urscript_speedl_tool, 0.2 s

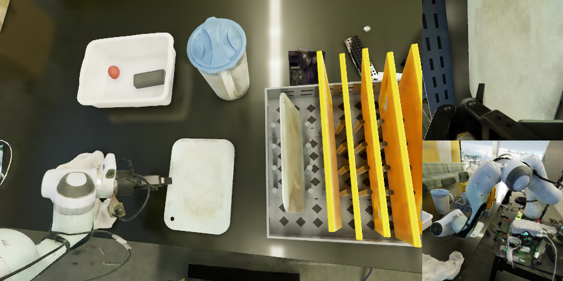R -351 846 104, 76 65 6, -65 76 0, 88. Camera 906, -23 94 26, 97 24 0

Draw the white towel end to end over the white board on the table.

speedl(in_tool([0.002, -0.002, -0.003, 0.00, 0.00, 0.00]), a=5)
rq_move(1)
